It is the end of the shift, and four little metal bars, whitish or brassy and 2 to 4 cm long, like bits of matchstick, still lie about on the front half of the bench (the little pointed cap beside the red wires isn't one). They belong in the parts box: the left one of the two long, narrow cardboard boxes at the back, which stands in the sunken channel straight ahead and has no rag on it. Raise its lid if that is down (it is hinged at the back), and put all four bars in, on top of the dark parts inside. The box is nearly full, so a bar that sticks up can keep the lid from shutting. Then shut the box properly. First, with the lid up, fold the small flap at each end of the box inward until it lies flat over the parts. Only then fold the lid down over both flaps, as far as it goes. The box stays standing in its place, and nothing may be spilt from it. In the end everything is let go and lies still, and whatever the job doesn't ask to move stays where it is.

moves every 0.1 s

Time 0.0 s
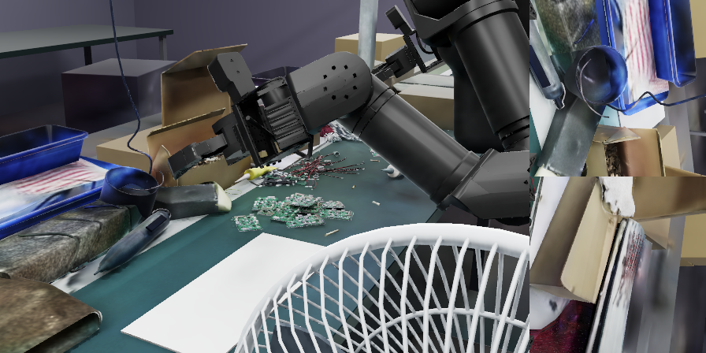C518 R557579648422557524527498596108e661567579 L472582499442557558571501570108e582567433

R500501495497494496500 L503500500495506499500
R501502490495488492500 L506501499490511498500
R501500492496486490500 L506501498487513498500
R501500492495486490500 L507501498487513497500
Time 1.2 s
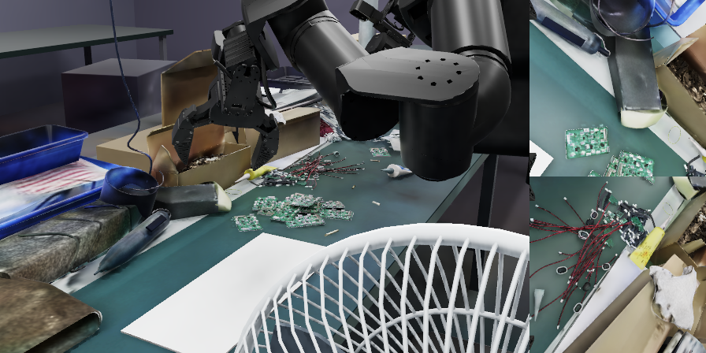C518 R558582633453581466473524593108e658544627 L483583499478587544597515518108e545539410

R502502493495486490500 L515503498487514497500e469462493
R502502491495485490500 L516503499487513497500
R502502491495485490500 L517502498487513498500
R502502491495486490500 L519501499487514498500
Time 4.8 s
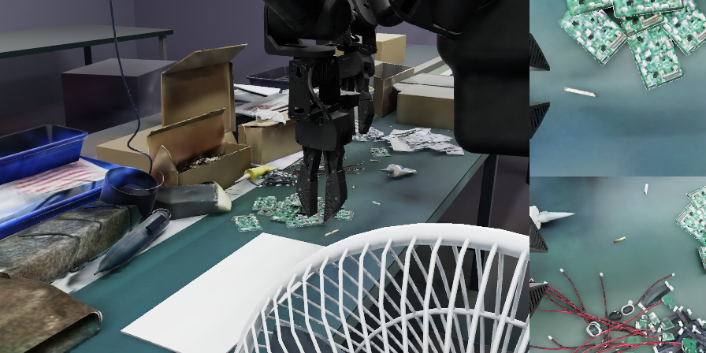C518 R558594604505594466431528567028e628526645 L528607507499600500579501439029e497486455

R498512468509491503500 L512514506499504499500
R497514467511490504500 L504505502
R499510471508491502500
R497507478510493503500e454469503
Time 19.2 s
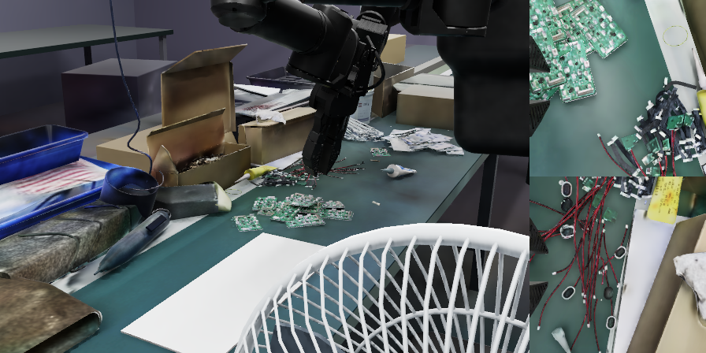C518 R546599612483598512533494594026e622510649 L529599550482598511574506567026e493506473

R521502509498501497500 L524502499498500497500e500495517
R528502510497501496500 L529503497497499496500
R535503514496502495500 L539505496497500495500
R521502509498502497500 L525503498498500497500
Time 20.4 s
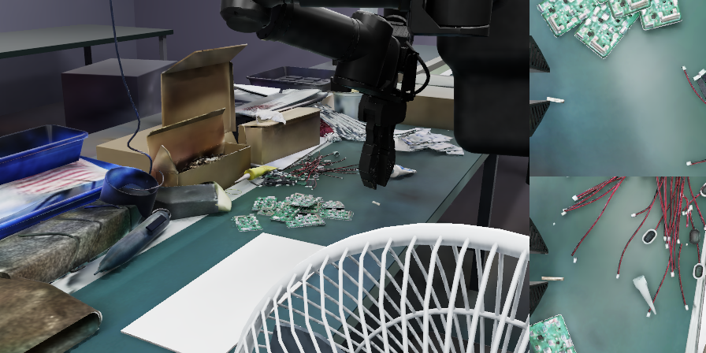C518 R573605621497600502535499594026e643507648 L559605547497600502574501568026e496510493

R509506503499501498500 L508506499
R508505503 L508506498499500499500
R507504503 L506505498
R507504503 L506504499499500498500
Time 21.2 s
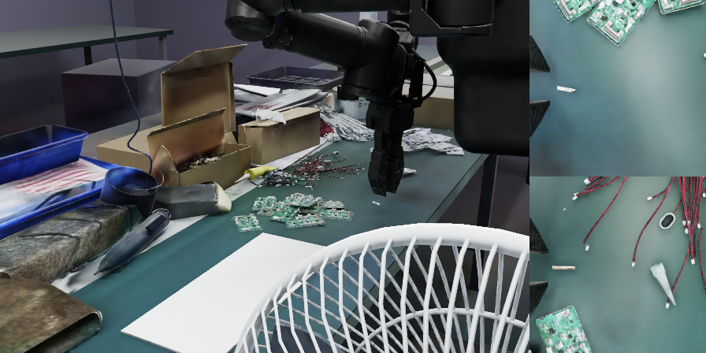C518 R578609622499600500536500593026e645507647 L563608546500600500573500568026e497513496

hold
hold
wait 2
R498501501500500499496 L498501503
R496502502 L497502505
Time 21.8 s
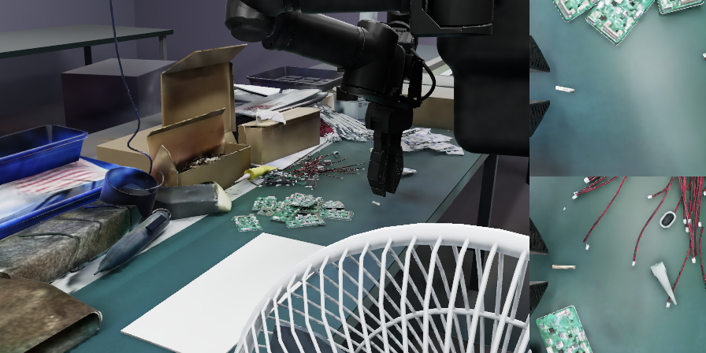C518 R577609622500600500536500593024e644507647 L563609546500600500573500568026e497513496

R494503502 L496503506
R494502502 L497503505
R494502501 L497503505
R495504501 L498503504
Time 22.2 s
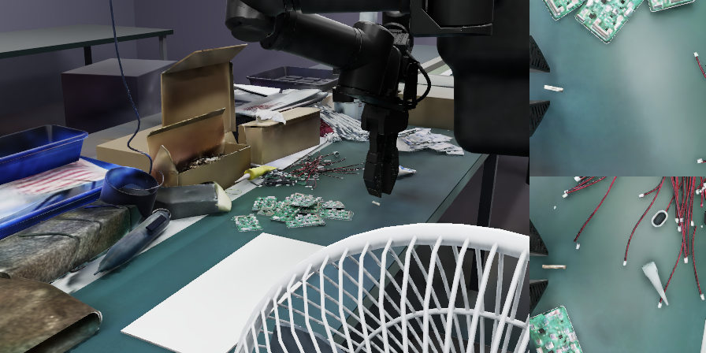C518 R575610623500600500536500593023e642508648 L561610548500600500573500569026e498513497

R495505501 L498504504
R496505502 L499505504
R496505502 L498506503
R496505502 L498506502
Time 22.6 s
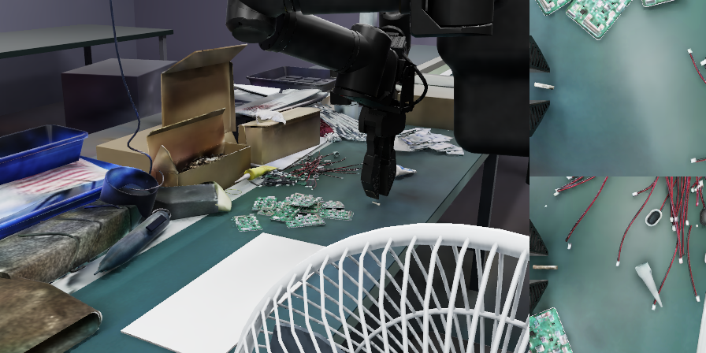C518 R574612624500600500536500593023e640509648 L560612550500600500573500569026e498514497

R497504501 L499504502
R498505500 L500505501
R499506500 L501506500e500509497
R500505500 L501506499e500509496
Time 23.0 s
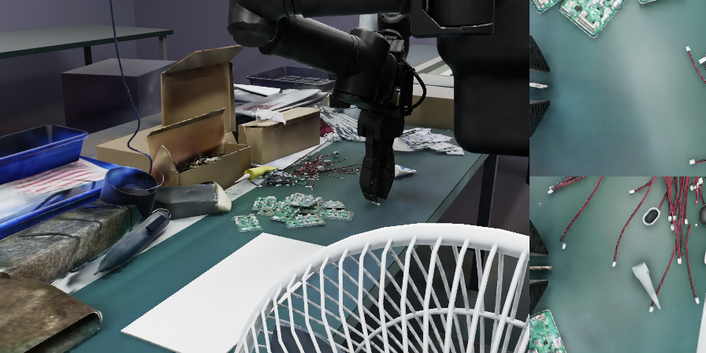C518 R573614624500600500536500593023e639509648 L560614551500600500573500568026e498516497

R500505500 L501505499
R499505500 L500505500
R500505500 L500506499
R500505500 L500506499
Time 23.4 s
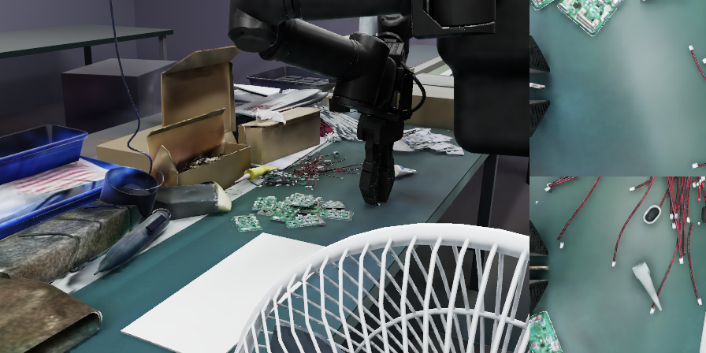C518 R573616624500600500536500593023e638510648 L560615551500600500573500569026e498517497

R500506500 L500506499
R499506500 L501506499
R500500500 L500500500
L500500500
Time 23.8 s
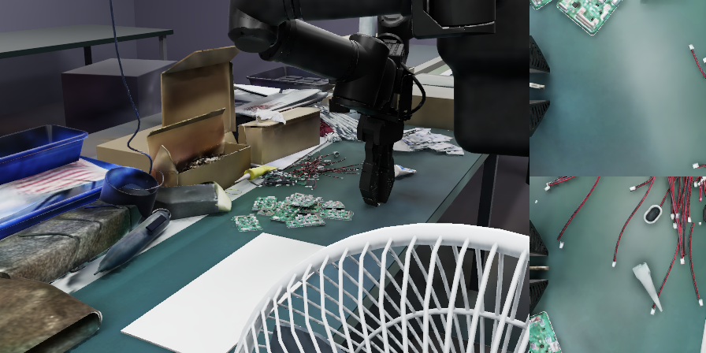C518 R573616624500600500536500593022e638510648 L560616551500600500573500568026e498518497

R500500500
R500499500
hold
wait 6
R500500500500500500478 L500501500501500500474
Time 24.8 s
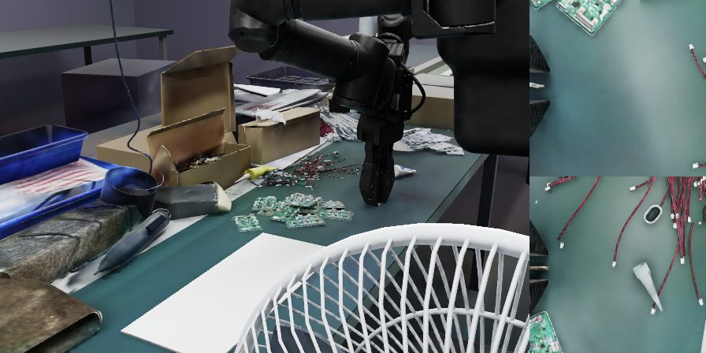C518 R573616624500600500536500593019e638510648 L560616551500600500573500568023e498518497

R500500500500500500478 L500501500501500500474
R500500500500500500485 L500501499500500500482
L499501498
L500501498
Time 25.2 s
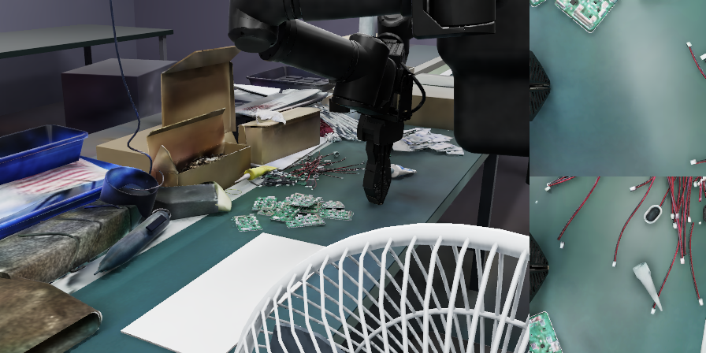C518 R573616624500600500536500593002e638510648 L560615551500600501573499568003e498517497

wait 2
R500492500 L500492498
R500483500 L500484498
R496474500 L496473503
R492470498 L492469504
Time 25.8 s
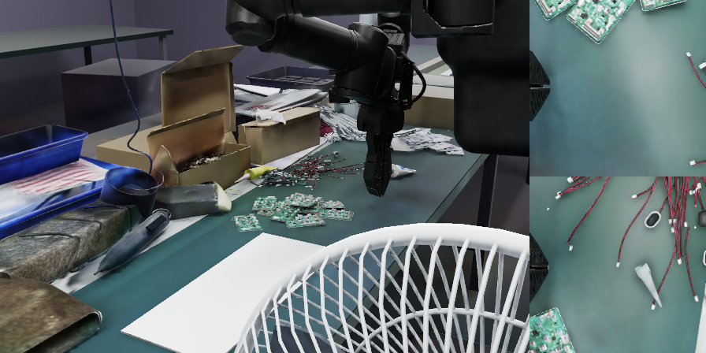C518 R573609623501600500536500593002e640508648 L559609550500600499573501569003e497514495

R492481499 L494479505
R495494500 L498492504
R500500500
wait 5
R487494495502500502499 L486493502502500502498
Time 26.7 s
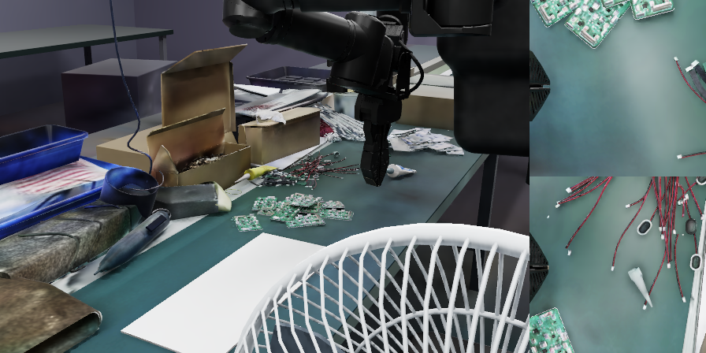C518 R571605623500600501536499593002e639507648 L558605551500600500573500568003e496511493

R474488490503500505499 L472487502503500505498
R466484485503499507499 L465485503504500506498
R479490490502499504499 L479491501502500504498
R478494489502499503499 L477495501502500504498
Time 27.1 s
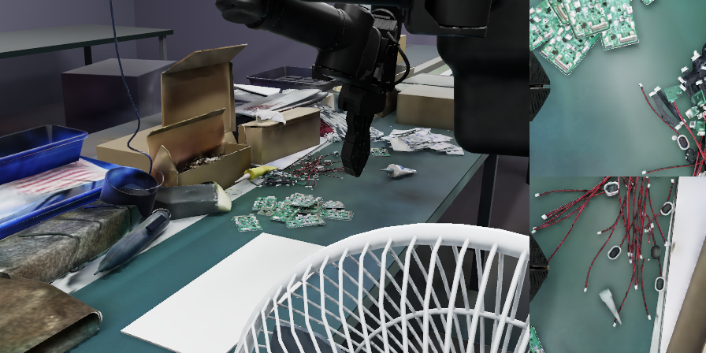C518 R561601619494600505536498593002e634508649 L547600552493600505573502568003e494505487

R471495488503500505499 L469497501503500505498
R464494484503499506499 L461496502503499506498e498481483
R477497489502499504499 L474498501502499504498e499485491
R477497489502499504499 L473497501502499504498
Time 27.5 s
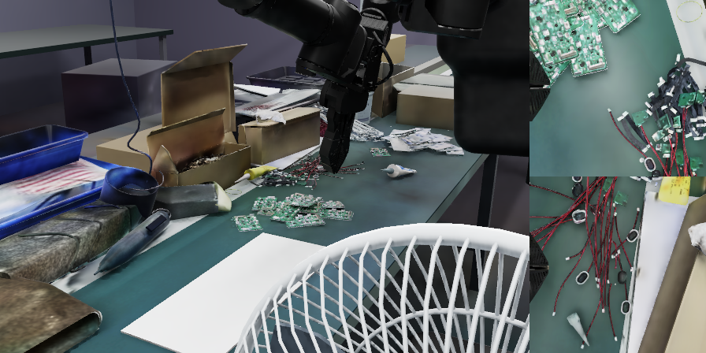C518 R550599615487599509536496593002e625509649 L536599553487599509573503568003e494500482

R471497488503500504499 L467497501503500505498
R464495483503500505499 L460496502503499506498
R476497489502500504499e482509497 L474498500502499504498
R477497490502500504499e483510496 L474498501502499504498
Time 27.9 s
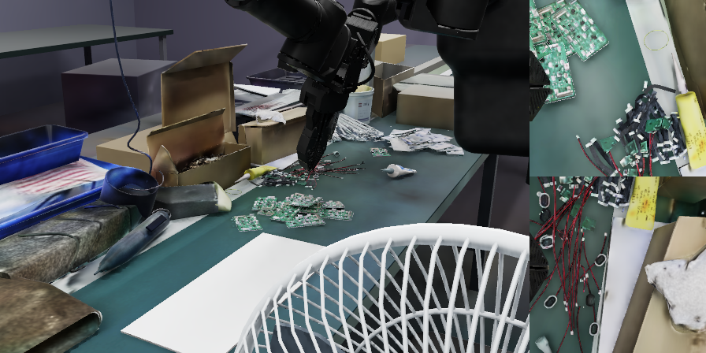C518 R539597611481597513536495593002e616511648 L524597554481597513573505568003e493497476

R472498488503500505499 L468497501503500505498
R465496483503499506499 L460496502503499506498
R477497488502500503499 L473498500502499504498
R476497489502500503499 L473497501502499504498
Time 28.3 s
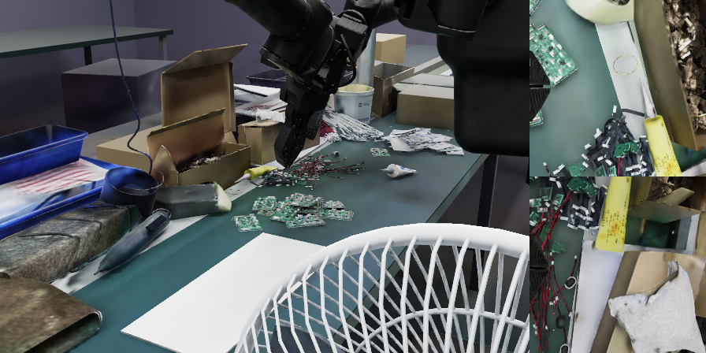C518 R528596606475595517537493593002e607514646 L512596554475595517573507568003e494495471

R470496488503500505499 L468497501503500504498
R465495484503500506499 L460496502503499506498
R477497489502500504499 L473498500502499504498
R477498489502500503499 L474497500502499504498
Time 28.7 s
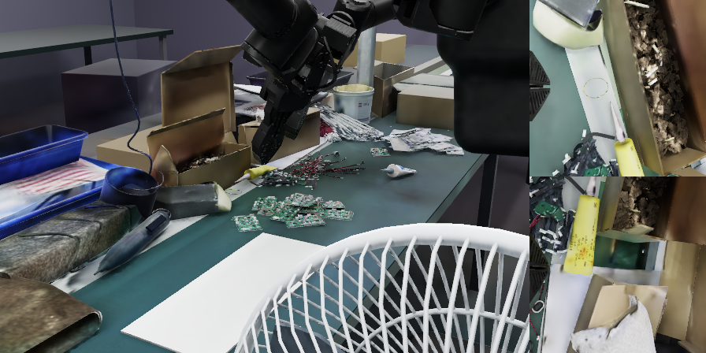C518 R517595602469593521537492592002e598516642 L500594555469593521572509569003e494493467

R471497489503500504499 L467497500503499505498
R465495484503499506499 L460496501503499505498
R477497490502500504499 L474498500502499503498
R477497489502500504499e479495489 L473497500502499504498
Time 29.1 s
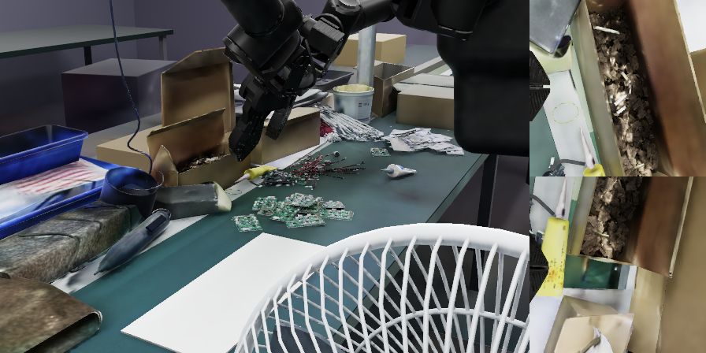C518 R506593597463590524538491592002e589517638 L488593556464590525572510569003e494492464

R470496488503501505499e474494485 L468497501503500505498
R465494485504500505499 L460496500503499506498
R477497490503500503499 L473498499502499504498
R477499492503500504499 L474501501502499504498
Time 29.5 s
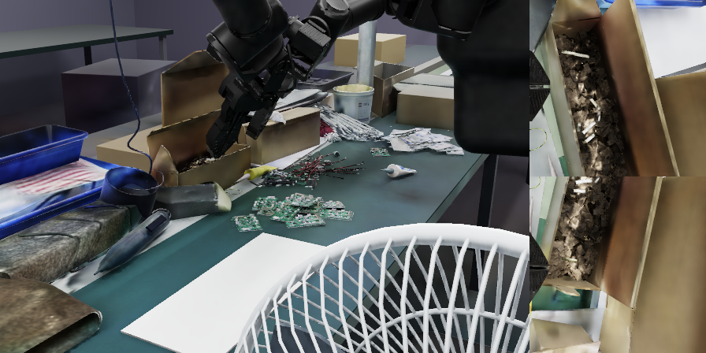C518 R495592593458586528538489592002e581516632 L476591557458586529571512570003e495492462

R471502492503500505499 L469502503503500505498
R470503489503500505499 L465504502503499505498
R482503493502500503499 L479504499
R489509499 L487510501
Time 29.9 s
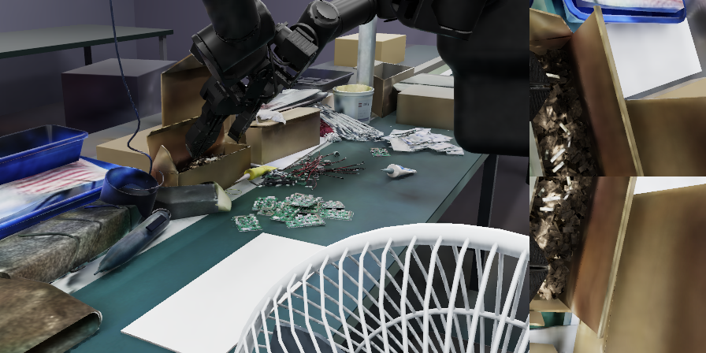C518 R486592590453583531539488591002e575517627 L466592559453582532570513570003e494494462

R490513504 L489514504
R491514504 L489516503
R492511503 L491513502
R494509502e495498495 L493511502
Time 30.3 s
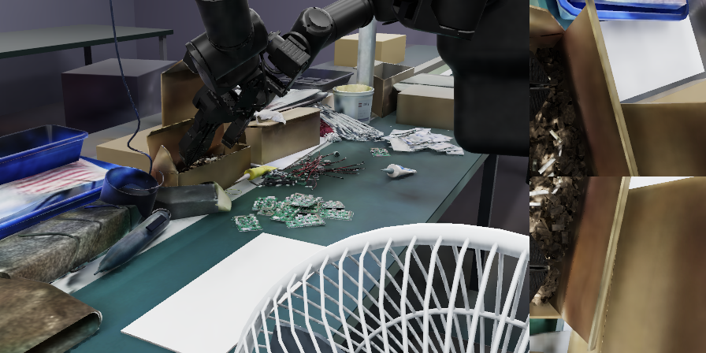C518 R482597592453583531539488591002e574518625 L462596560453582532570513570003e494496465

R495508502 L494509502
R495506502 L495508501
R495505502 L496507501
R496505501 L496507501
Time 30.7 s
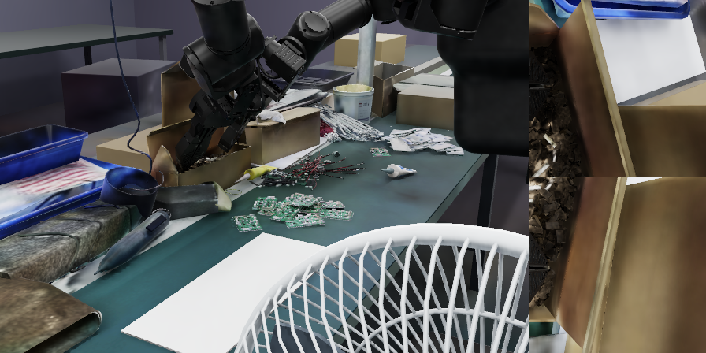C518 R480599593453583531539488591002e572518624 L460599561453582532570513570003e494497467

R497506500 L496508502
R498505500 L497507501
R499503499 L498504500
L499502499
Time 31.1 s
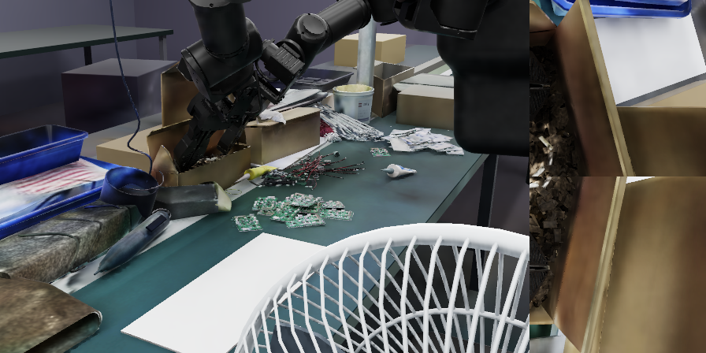C518 R480601593453583531539488591002e572518624 L459600562453583531570513570003e494497467

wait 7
R505485502499501500514 L501485494501498499514
R511469504498503500509 L502469488502496498509
R511459506497504501506 L500458487502495498506
R511460506497504501500 L500457488503496498500
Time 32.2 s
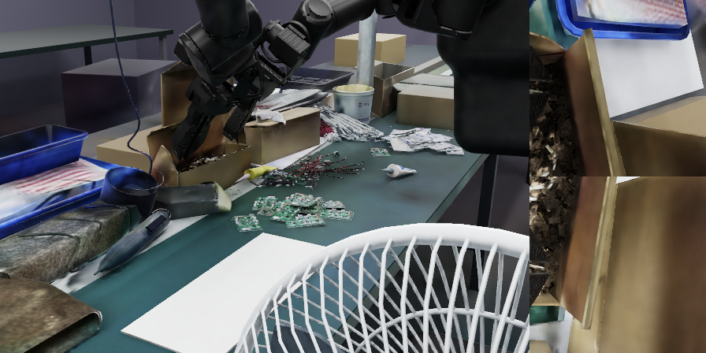C518 R484590594455584530542490590010e575514628 L460590556454584530566510575010e495493460

R514467512498503501500 L493465483502497499500
R515474519 L486473478
R514485520 L486484482
R509492515 L489492487
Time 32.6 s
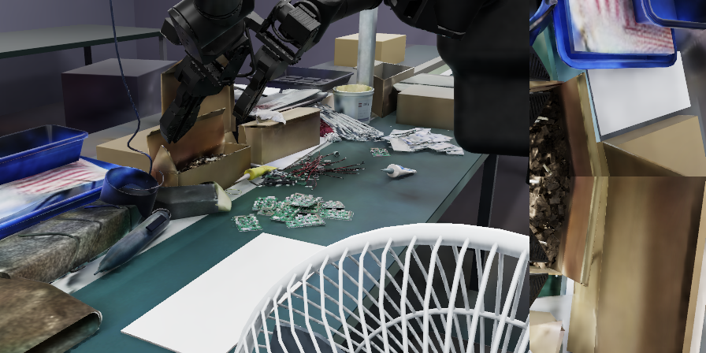C518 R490582600455584530544492589010e581510634 L456581549454584530565508576010e497489451

R507496511 L491496490
R505496509 L492496491
R504497508 L493496493
R504497506 L494497494
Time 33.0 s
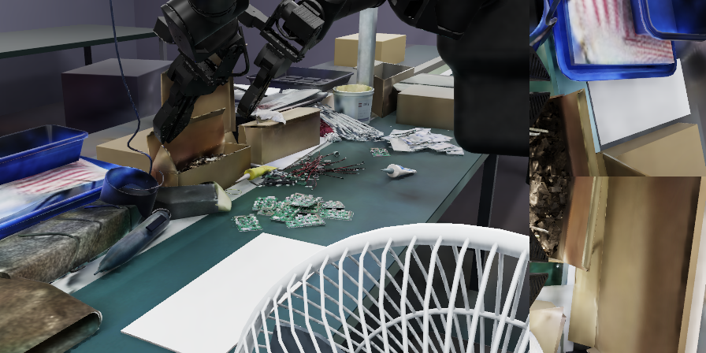C518 R492581603455584530544492589010e584509636 L453581546454584530565508576010e498489449

R504497506 L495497495
R504497506 L495497494
R503497506e505490504 L495497494
R502497505e503490503 L496497496
